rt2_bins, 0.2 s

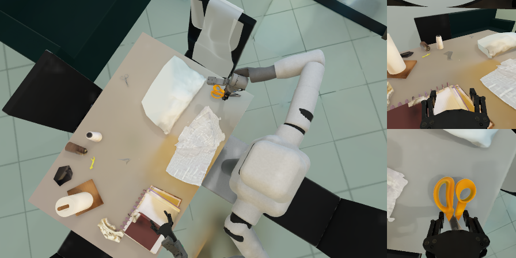R 313 -322 27, 14 4 -99, 29 -96 1, 43. L 263 433 169, 89 -38 -26, -40 -92 -3, 72. Camera 266 107 1356, 7 -11 -99, -85 -53 0

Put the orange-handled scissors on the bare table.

0 128 128 123 129 129 125 255 128 128 128 128 128 128 0
